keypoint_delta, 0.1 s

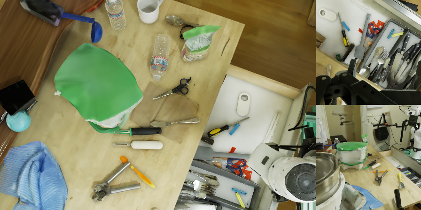R 294 1015 79, 9 99 14, 13 13 -98, 88. Camera 1310, -1 97 25, 100 1 0

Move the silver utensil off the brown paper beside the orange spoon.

R492507509499502491497499505
